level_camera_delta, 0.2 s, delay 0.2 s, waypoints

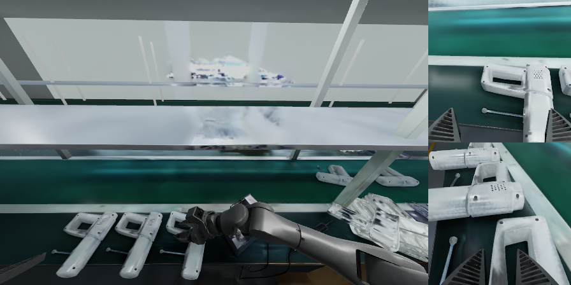R -152 628 269, -75 64 18, 23 0 97, 39. L -595 495 130, -16 70 69, 99 10 13, 118. Base. Camera 665, 1 51 86, 100 -1 0

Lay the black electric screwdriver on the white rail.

R588399515503516505501 L500500501500500499502
